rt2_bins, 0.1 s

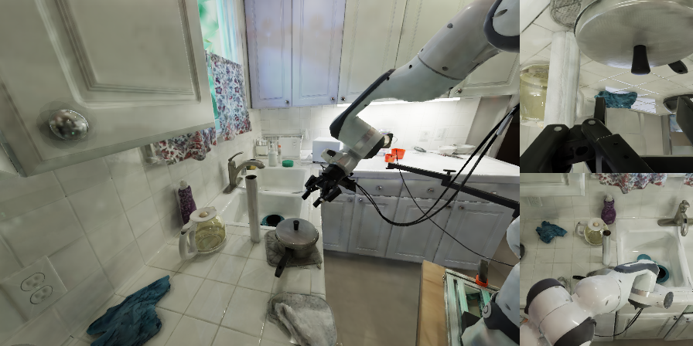R 499 -90 174, 32 73 -61, -92 39 -3, 60. Camera 233 477 530, 62 -69 -36, -76 -65 -6

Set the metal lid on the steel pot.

0 128 128 128 128 129 128 80
